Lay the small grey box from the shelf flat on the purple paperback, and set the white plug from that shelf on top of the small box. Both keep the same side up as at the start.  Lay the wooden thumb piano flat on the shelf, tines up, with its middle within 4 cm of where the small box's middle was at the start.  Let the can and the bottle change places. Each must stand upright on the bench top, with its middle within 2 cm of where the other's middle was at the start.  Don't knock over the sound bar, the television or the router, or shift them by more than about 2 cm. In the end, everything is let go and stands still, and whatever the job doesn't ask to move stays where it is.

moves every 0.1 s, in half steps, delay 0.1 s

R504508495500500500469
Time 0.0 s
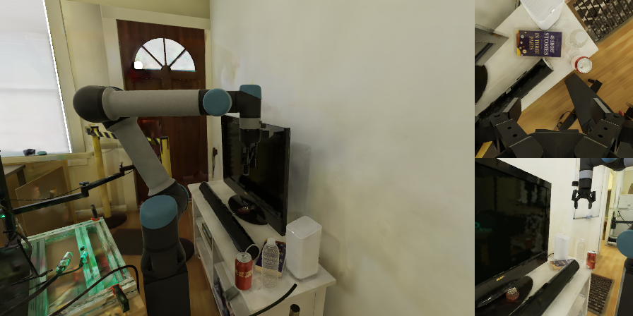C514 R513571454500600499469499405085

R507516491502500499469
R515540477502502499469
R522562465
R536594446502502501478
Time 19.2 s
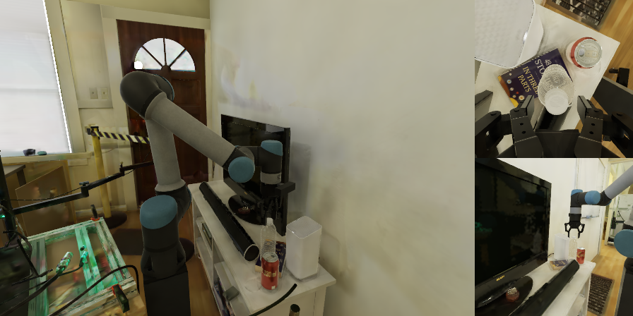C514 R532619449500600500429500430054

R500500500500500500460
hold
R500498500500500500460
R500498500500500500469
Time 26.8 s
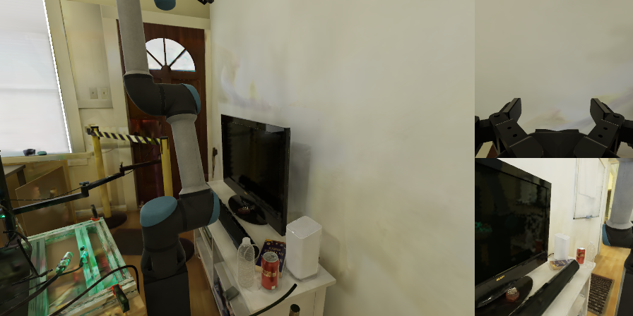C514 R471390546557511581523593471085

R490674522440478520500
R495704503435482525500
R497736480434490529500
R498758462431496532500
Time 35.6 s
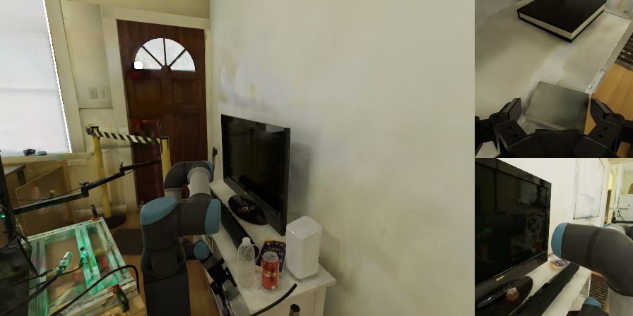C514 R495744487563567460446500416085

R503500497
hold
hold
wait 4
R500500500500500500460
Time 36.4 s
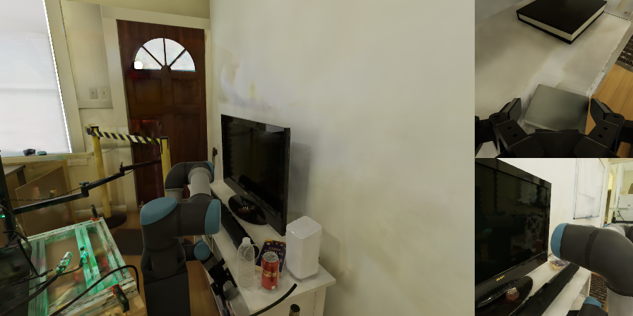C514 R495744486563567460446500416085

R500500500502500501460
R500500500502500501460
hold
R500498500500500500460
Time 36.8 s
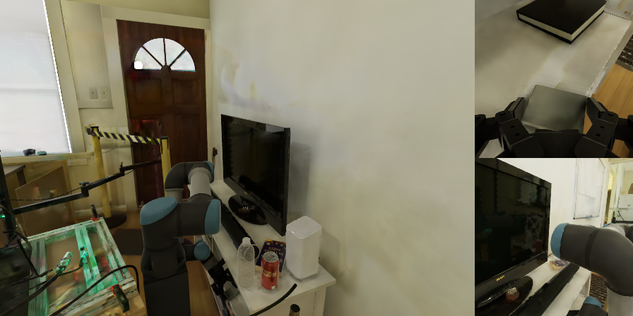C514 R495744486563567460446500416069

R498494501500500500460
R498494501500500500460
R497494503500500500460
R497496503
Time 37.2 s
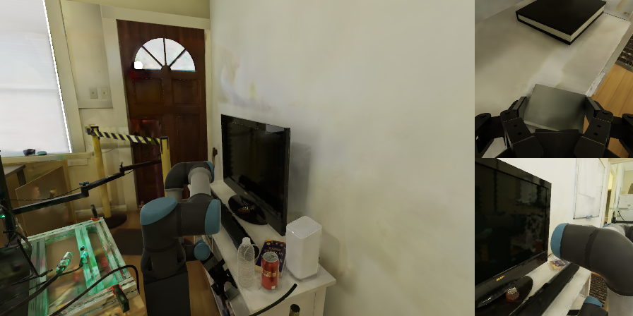C514 R496744486563567460446500416069

R496496505
R496498505
R496498505
R498498506
R498498506
R499498504
hold
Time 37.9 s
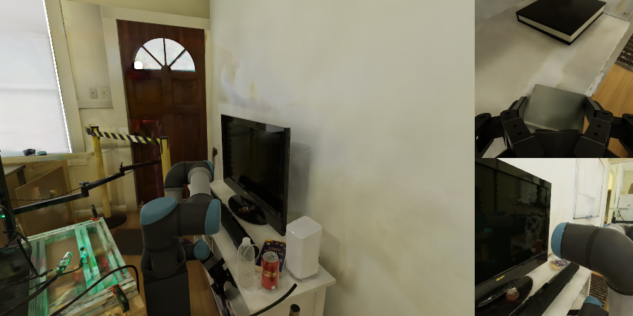C514 R495743486563567460446500416069

hold
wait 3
R495494503499500498490
R490488506497500497490
R469472506494498492490
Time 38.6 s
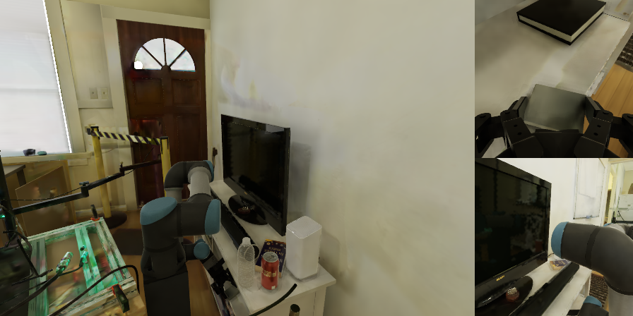C514 R495743486563566460446500416069

R451458505493498490490
R424436491491496487490
R400416478493496488490
R385388465494496490490
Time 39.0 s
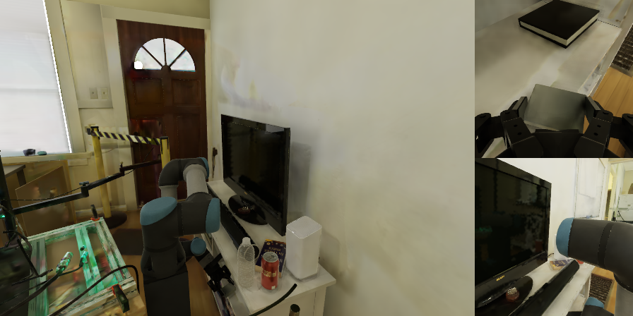C514 R488737486566562459447500415069

R377364459496498493490
R382336454
R391316452501502498490
R407298453501504502490
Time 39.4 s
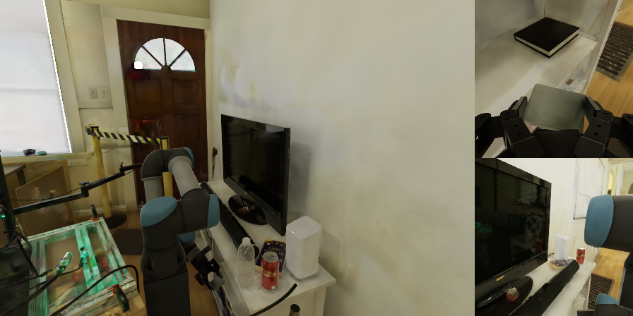C514 R473720482568560458448500415069

R421286455504506507490
R439278458506506510490
R456274458507504512490
R481276463507502512490
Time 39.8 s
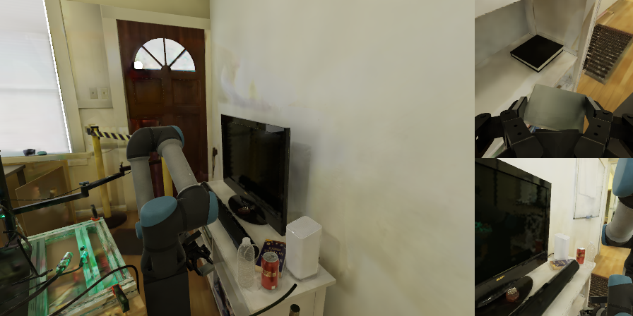C514 R464694478566563458446500416069

R502280465507500512490
R530296473507496510490
R552312477506492510490
R582332484506488508490
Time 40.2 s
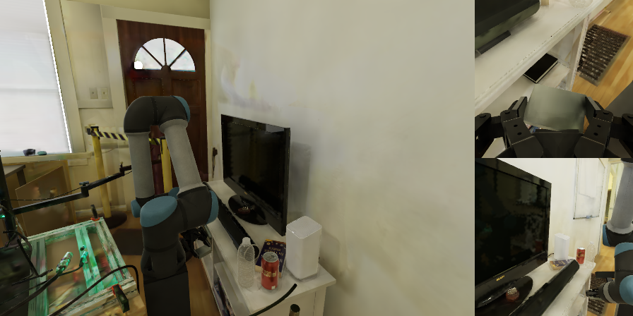C514 R464668474563567461447500415069

R605346488504484507490
R635364493503480505490
R657378497503476505490
R681400499501474502490
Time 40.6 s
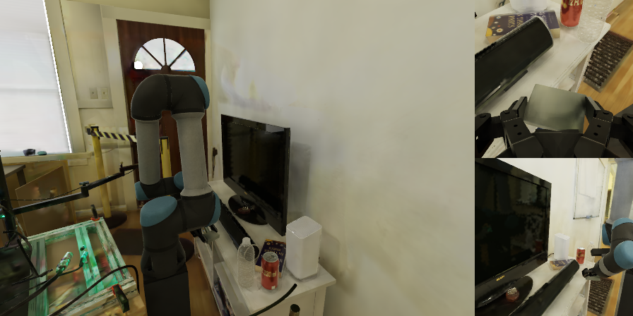C514 R475652474563570466452500412069

R699418500501472502490
R706440500500472500490
R706458500501472498490
R696474497499474498490
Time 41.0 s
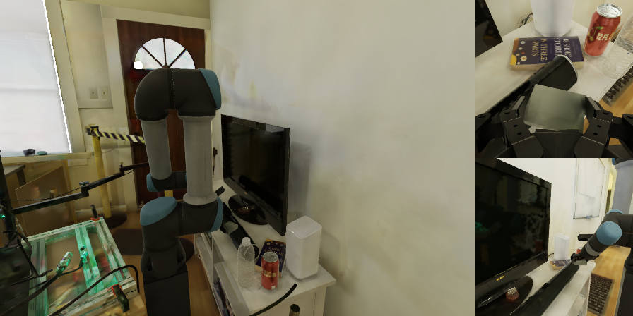C514 R500641475565572475464500407069

R688488497499476496490
R674502493499478496490
R663514490497480495490
R652532485499482496490
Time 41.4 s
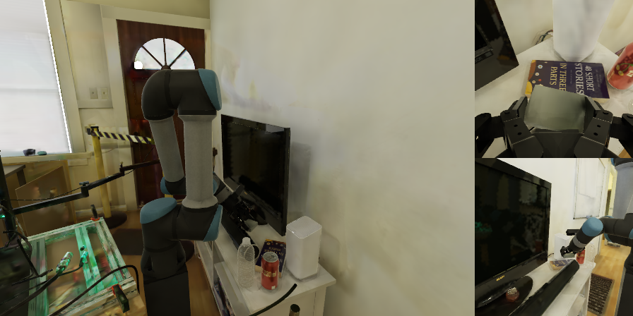C514 R522640475568571482474500403068

R642546482499482498490
R622566474499486498490
R604580469499486498490
R577594472499490498490
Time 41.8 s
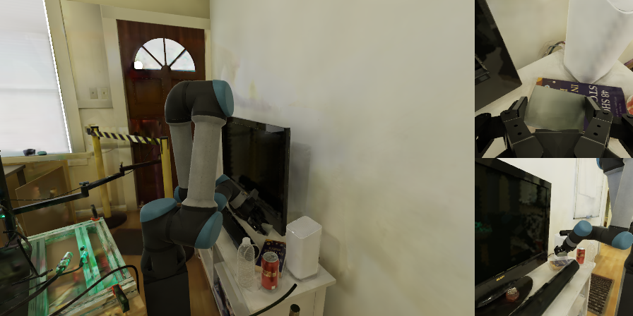C514 R538646474570570487481500402068

R557604475499494498490
R537592481
R522578488
R513554491
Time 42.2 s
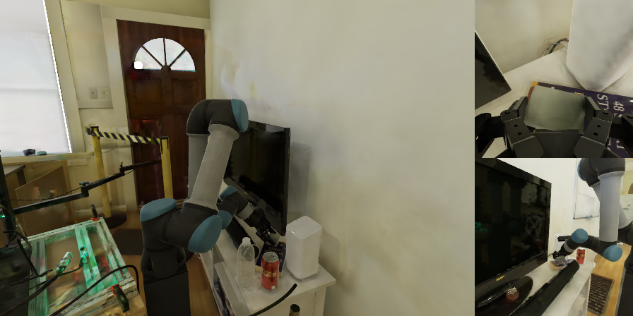C514 R544657471571570488484500401068

R506534493
R504520495
R503510497
R503506497500500500516
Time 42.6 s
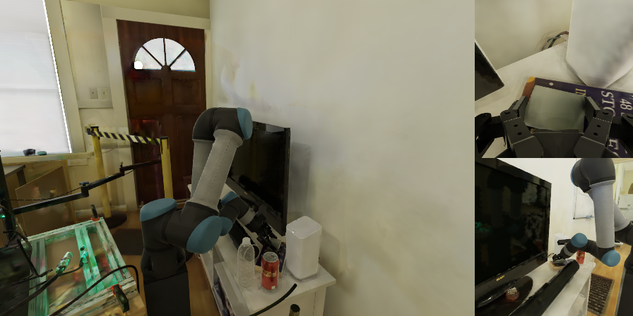C514 R545661471571570488484500401068

R503504497500500500516
R502504499500500500516
R501502498500500500516
R500500500500500500516
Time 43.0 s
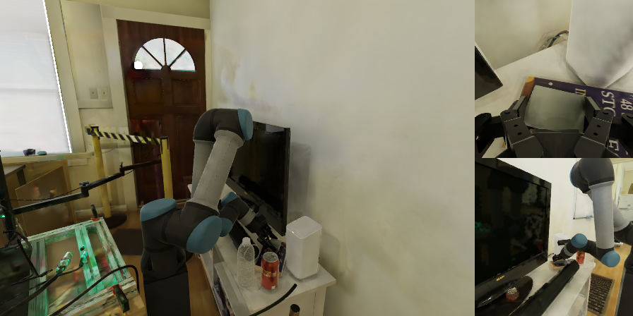C514 R545661471571570488484500401081

hold
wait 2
R496488501
R494478500
R487458502
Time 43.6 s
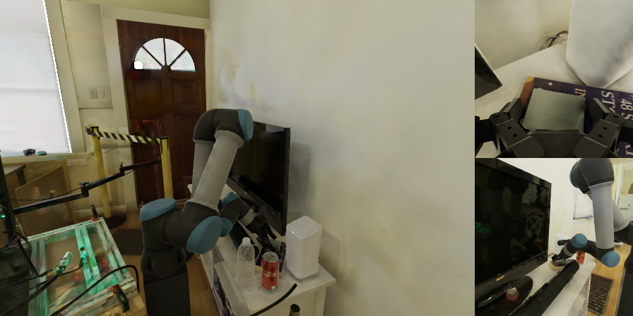C514 R545661470571570488484500401084

R482442505
R478448521500496500500
R476458535500492500500
R466472567500484500500
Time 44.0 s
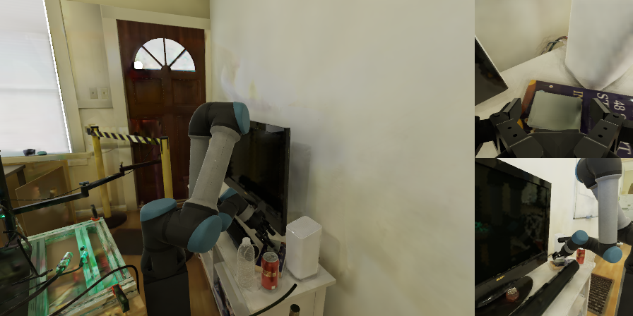C514 R543655472571570489484500401084

R458482596499478502500
R447488637499468502500
R435492671501460502500
R425494697501454502500
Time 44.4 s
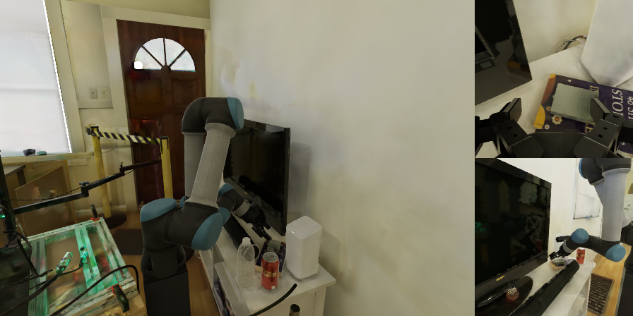C514 R539653482571570494492499400084

R419496714501448502500
R416496723499446502500
R413498727499446502500
R412502729499446502500
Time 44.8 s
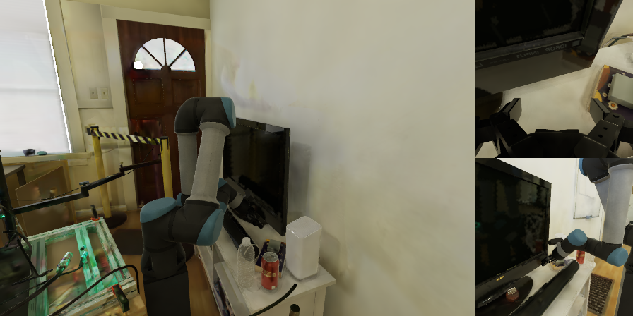C514 R530653506570571509513500401084

R412504729499446502500
R413506725499446502500
R414506721499446502500
R421506698499452502500
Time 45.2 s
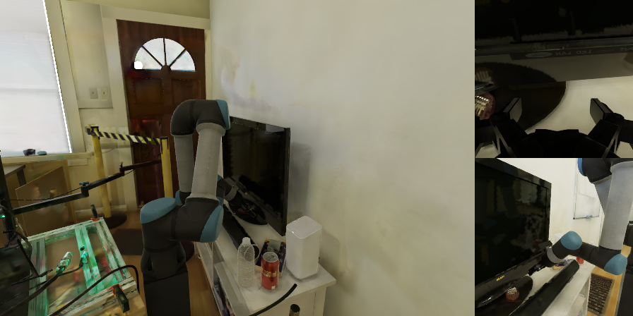C514 R519653537565572526537500407084

R429506675499458502500
R445506636500468500500
R458504603498476499500
R471504567498484499500
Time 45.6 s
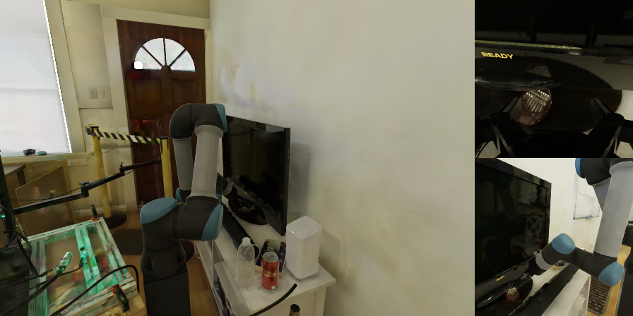C514 R512654555560572535550500414084

R483504539498490499500
R488504521500494500500
R493504510
R494502507
